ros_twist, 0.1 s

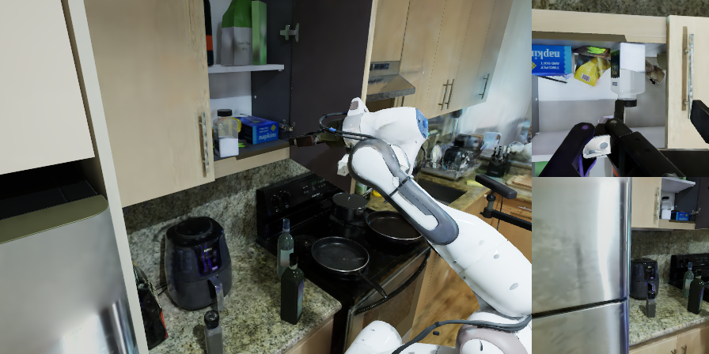R 364 -98 775, 95 13 -29, -14 99 -1, 64. Camera -249 560 1019, 70 -61 -38, -65 -76 0

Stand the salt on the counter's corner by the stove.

twist: {linear: {x: 0.138, y: 0.040, z: 0.018}, angular: {x: 0.00, y: 0.00, z: 0.00}}
gripper: {position: 0.073}
